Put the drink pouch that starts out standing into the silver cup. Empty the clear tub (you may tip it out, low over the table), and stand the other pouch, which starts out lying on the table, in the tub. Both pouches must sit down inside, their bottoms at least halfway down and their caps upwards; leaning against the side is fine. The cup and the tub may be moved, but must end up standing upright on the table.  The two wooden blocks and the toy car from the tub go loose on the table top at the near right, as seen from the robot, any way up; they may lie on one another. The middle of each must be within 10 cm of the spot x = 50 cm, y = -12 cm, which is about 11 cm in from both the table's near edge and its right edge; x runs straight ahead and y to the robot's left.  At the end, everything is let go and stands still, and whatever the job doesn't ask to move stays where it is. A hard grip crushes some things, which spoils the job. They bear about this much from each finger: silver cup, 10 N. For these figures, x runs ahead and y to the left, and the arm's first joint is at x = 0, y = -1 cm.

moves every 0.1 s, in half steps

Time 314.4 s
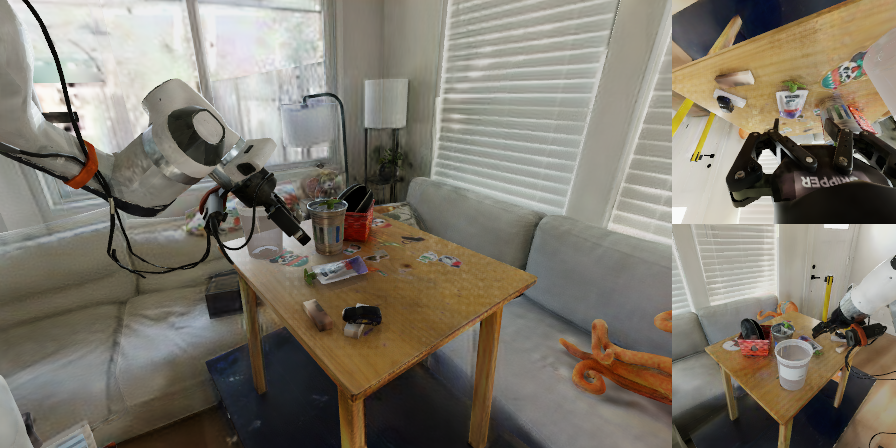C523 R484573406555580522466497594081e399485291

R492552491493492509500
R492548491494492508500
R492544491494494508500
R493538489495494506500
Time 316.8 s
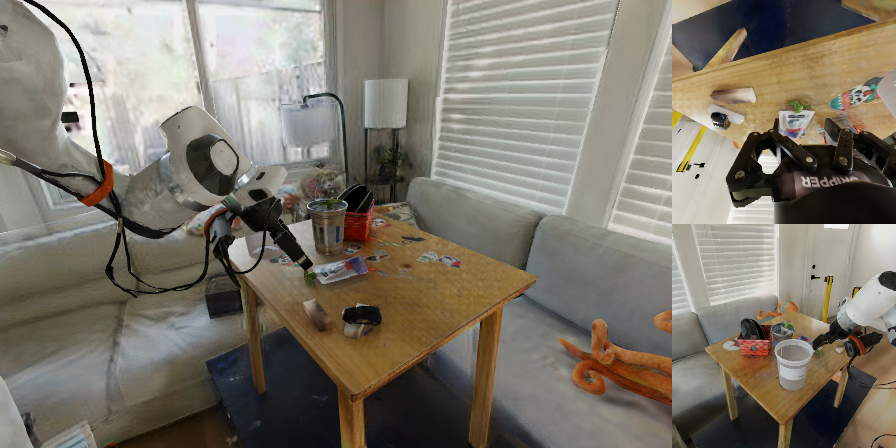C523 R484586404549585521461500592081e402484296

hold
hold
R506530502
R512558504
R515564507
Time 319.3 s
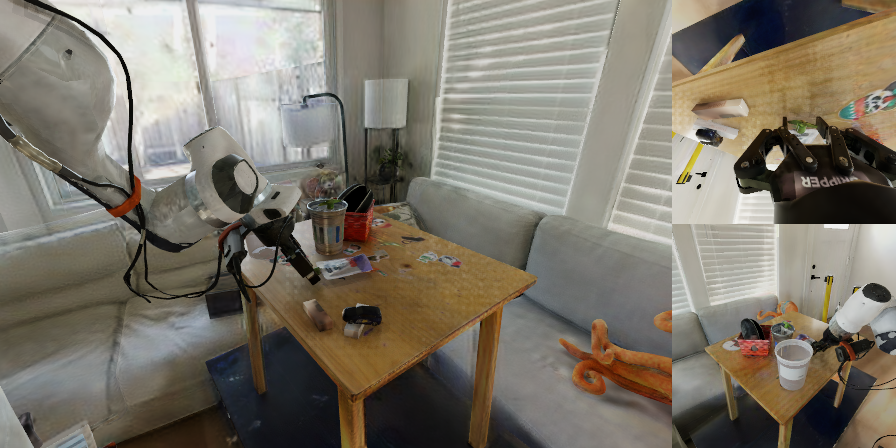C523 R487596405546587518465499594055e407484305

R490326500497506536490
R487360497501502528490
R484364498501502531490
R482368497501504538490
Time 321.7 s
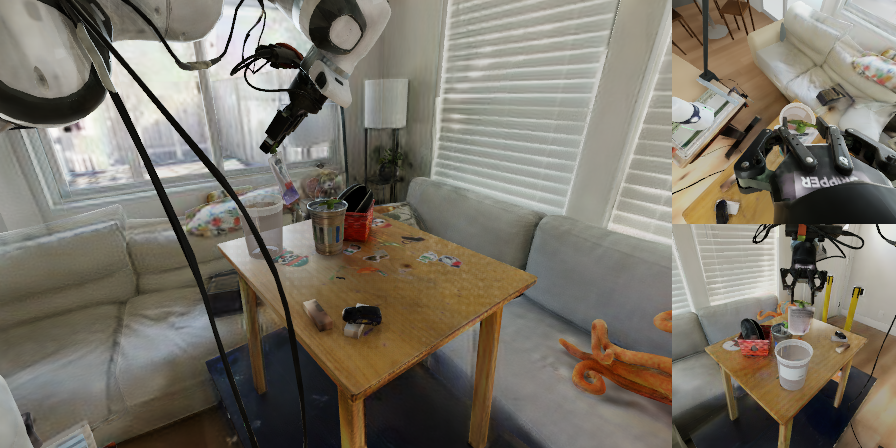C523 R463532433435574515519496598055e431496336

R438444531507504533490
R451446518507502523490
R457452513508502522490
R461454508510502520490
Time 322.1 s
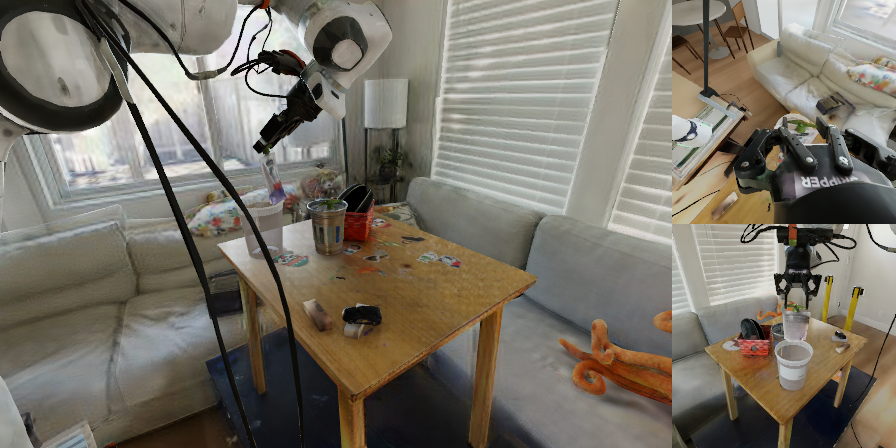C523 R458533439427566517523500597055e432498339

R461454505510502520490
R462456503509502517490
R463456502511502516490
R465454503511502516490
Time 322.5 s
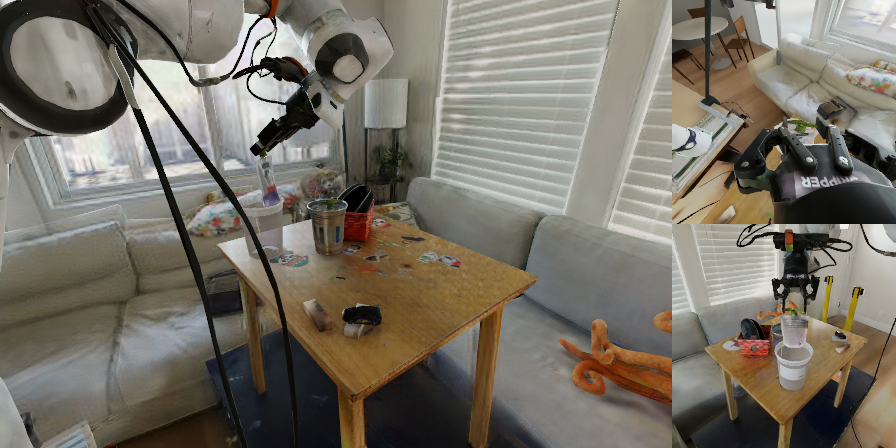C523 R456534440422560518525503597055e433499340

R465454506512502514490
R467454507512502514490
R471452505513502513490
R476450502514502508490
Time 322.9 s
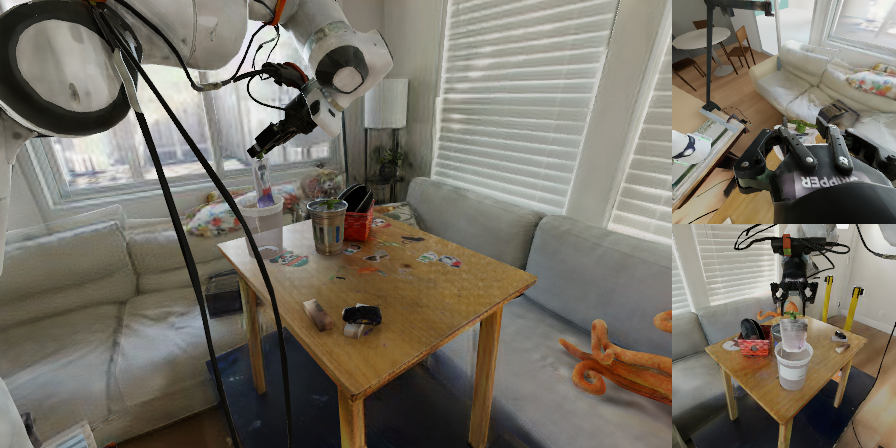C523 R454536442420557518526505597055e433499340

R478446498514502505490
R480444497514500505490
R480442497515500504490
R480444497513500503490
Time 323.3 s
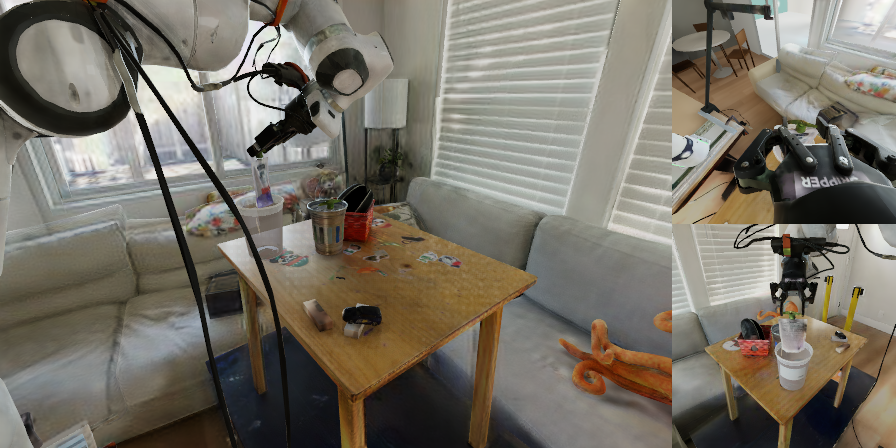C523 R453534442419555520526504596055e433499340

R482450494512500501490
R486464492507500501490
R491480493
R495496496
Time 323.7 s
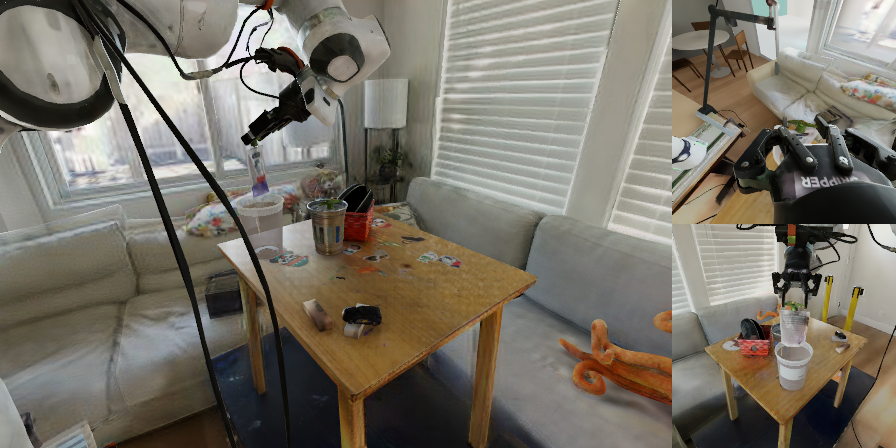C523 R451528441419554522526500597055e431497337

R498506499
R500508503
R502506504
R503502502
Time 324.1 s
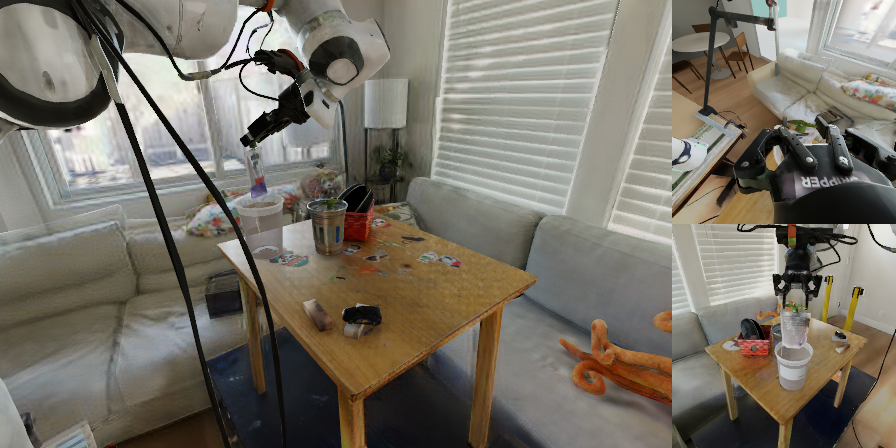C523 R451529441418554522526501596055e431496337

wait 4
R503520502
R502542504
R502572501
R500594500
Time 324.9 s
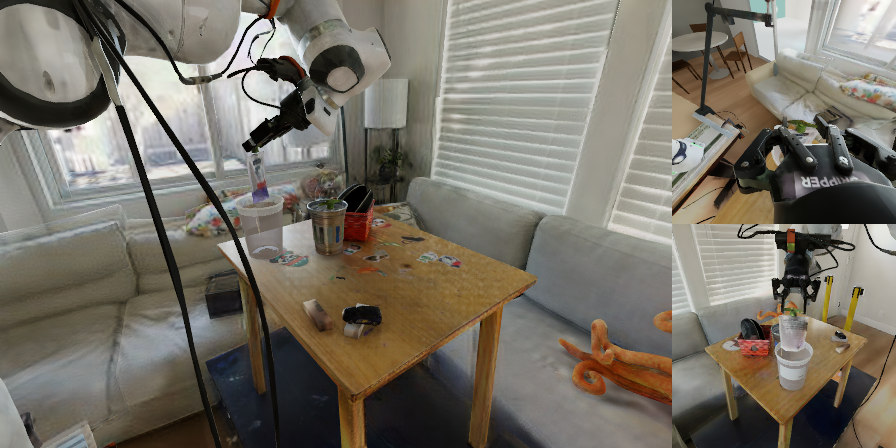C523 R452532442418553523527500596055e431496337

R498608496
R496612495
R496580492
R495576491
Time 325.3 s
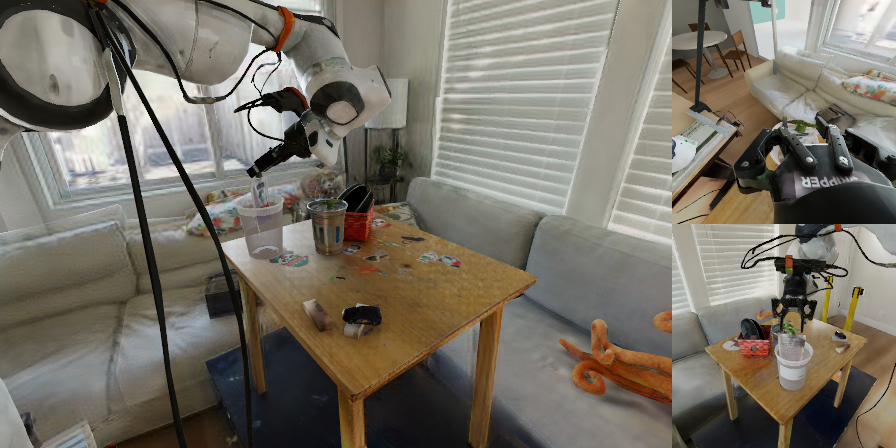C523 R452547443418552523527500596055e431497338

R495572491499496494490
R496566492499496494490
R495564491499496494490
R496558492499496494490
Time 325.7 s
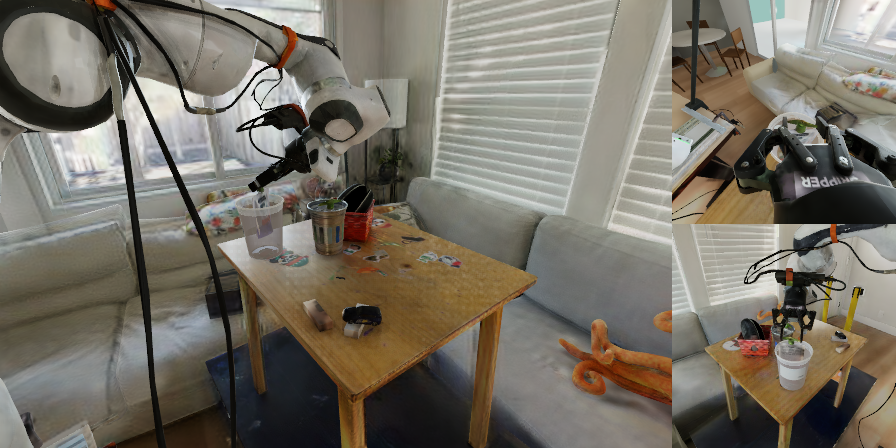C523 R452555442418552524528500596055e431497338

R496554492499496494490
R496546492498496496490
R496540492498496496490
R496536492498496496490
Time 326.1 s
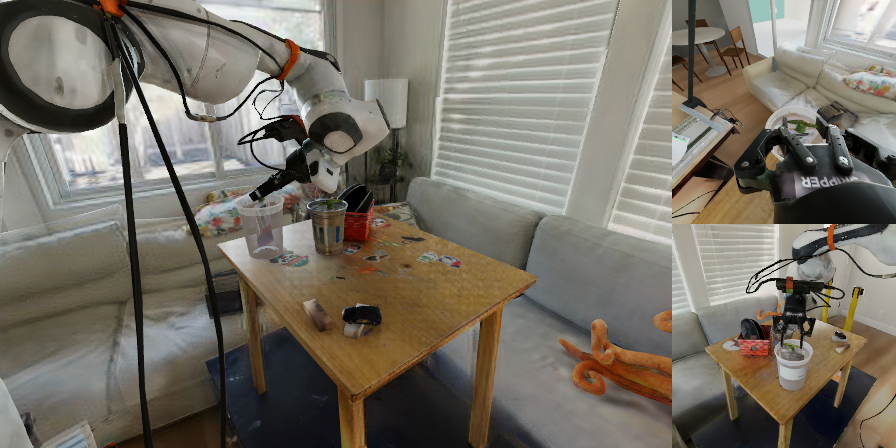C523 R452561442418552524528500596055e432498339

R498532493499496494490
R496532495499496494490
R496532495499496494490
R496528495498496496490
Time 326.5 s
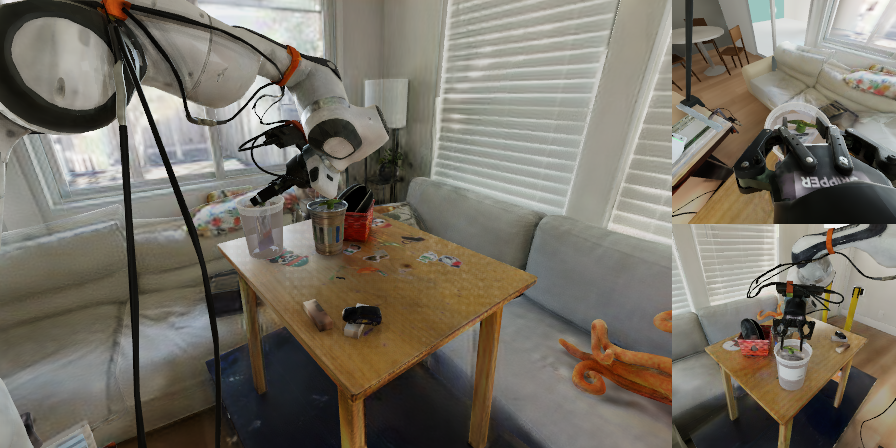C523 R452564442418552524528499596055e432498339

R498524493498496496514
R498518493498494496514
R498514493499496494514
R498512493499496494509
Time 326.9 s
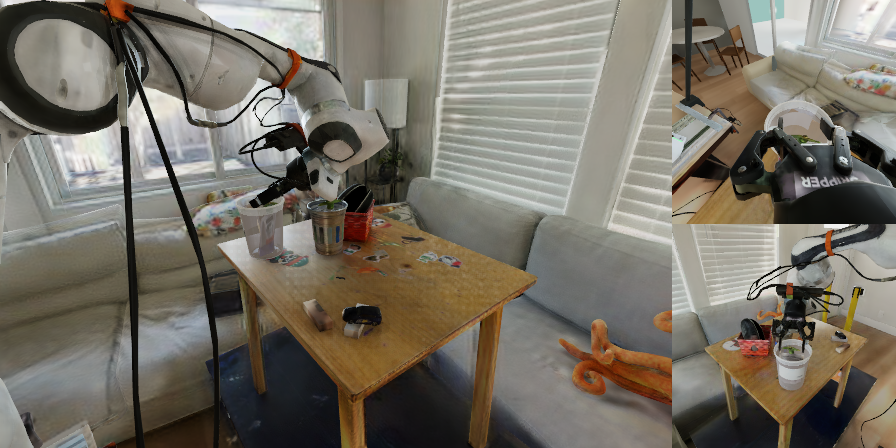C523 R452565442418552524528499596069e432498340

R498512493496496495500
R498512493496496495500
R498508496
R500506497
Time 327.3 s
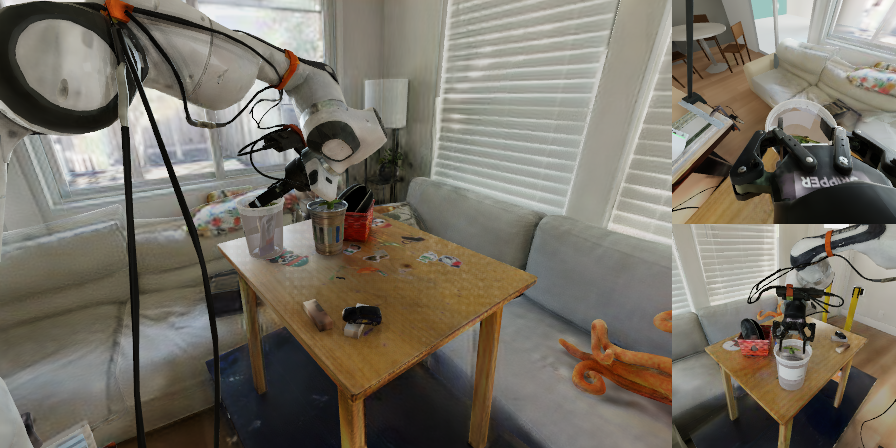C523 R451566442418553522526500596069e432498340

hold
R504500498
hold
hold
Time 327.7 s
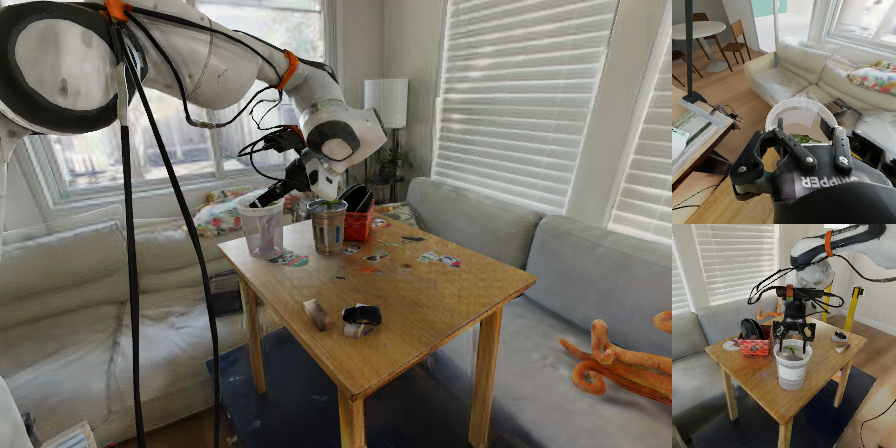C523 R452567441419554522526500597069e431498340

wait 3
R500464500
R501428498
R521396493502500501520
R539376485499500502520
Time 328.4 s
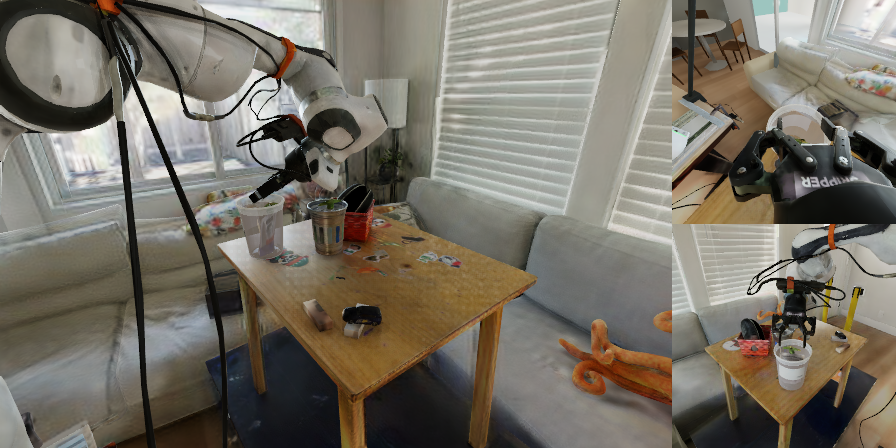C523 R453559442419555522525498597075e431498339

R566374477496502505517
R584380474495502504508
R566418483495502506500
R541456496495500506500
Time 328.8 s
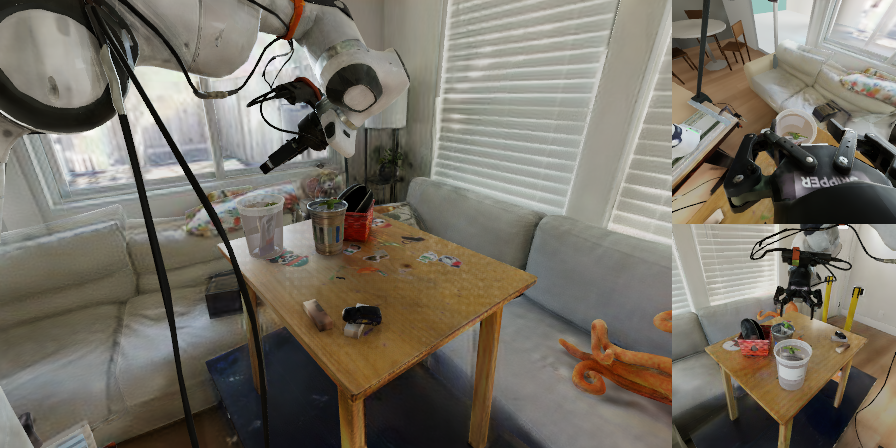C523 R462543437421556524526496596088e434498337

R517486508494500508500
R503496512494498508500
R501494511494500508500
R501490508497500508500
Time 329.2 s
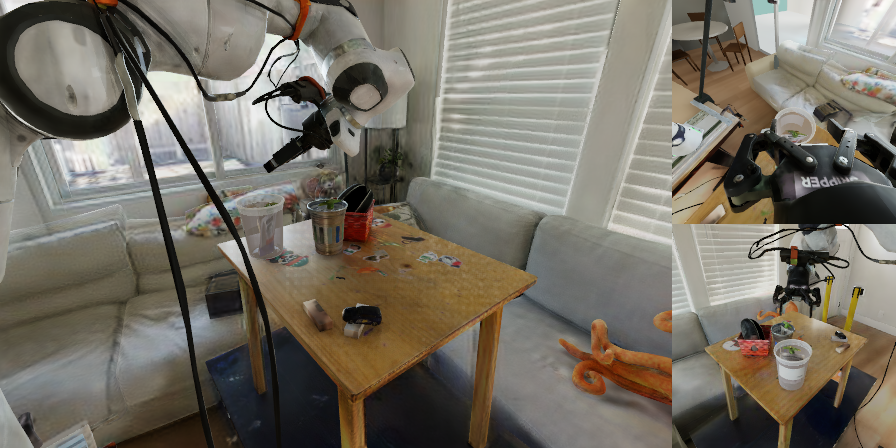C523 R463543438420555522526498597088e436500339

R501490506498500506500
R503492502
R503494500
R501496498
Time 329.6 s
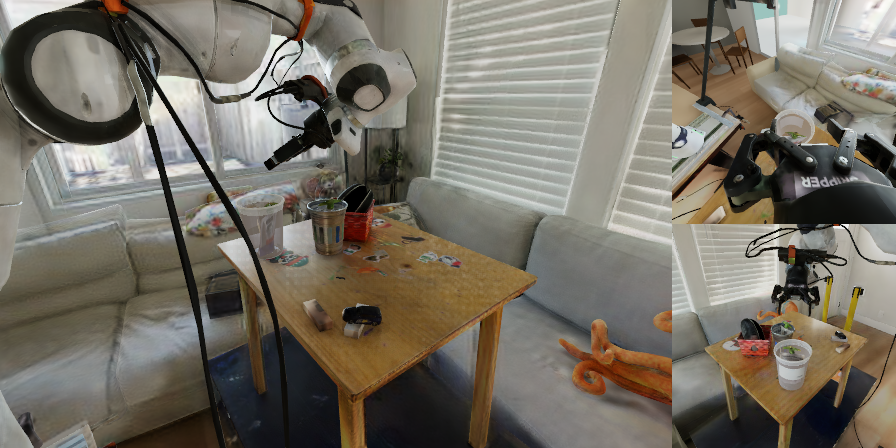C523 R464542438419554522526500597088e437501340

hold
hold
hold
hold
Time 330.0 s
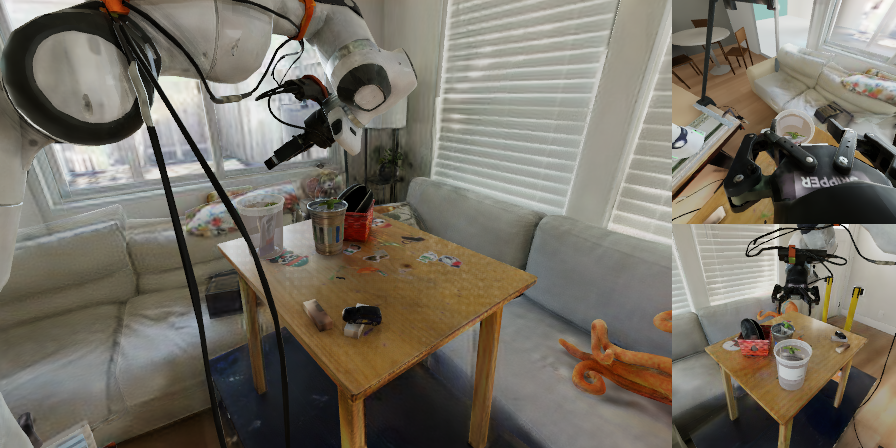C523 R464541438419554522526500597088e438501340

hold
hold
hold
hold
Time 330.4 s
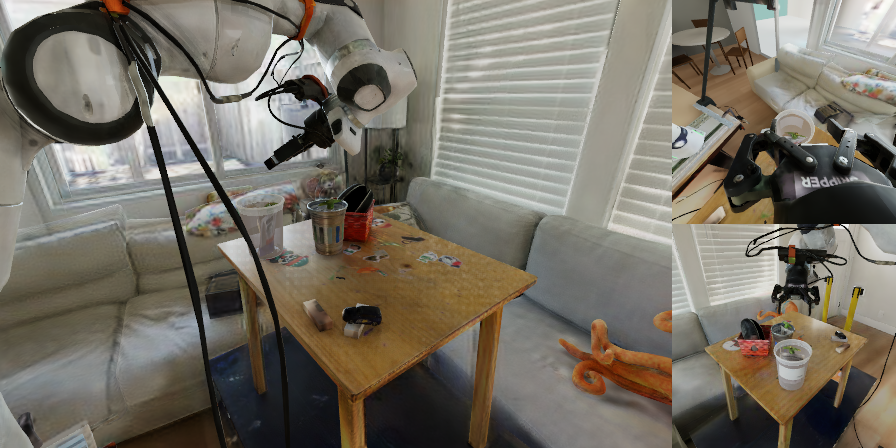C523 R464541438419554522526500597088e438501340

hold
hold
hold
hold
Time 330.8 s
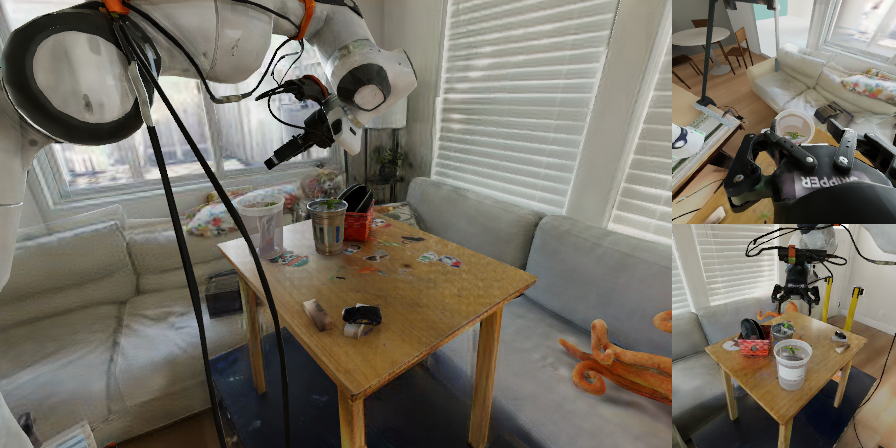C523 R464541438419554522526500597088e438501340

hold
hold
hold
hold
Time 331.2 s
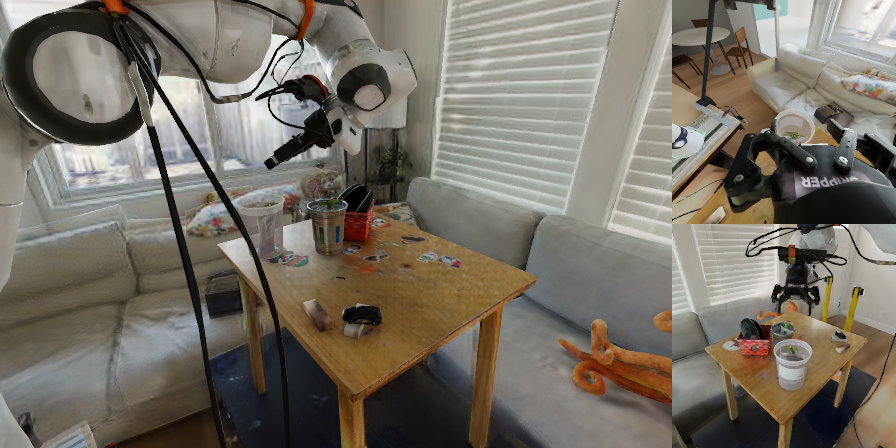C523 R464541438419554522526500597088e438501340

done
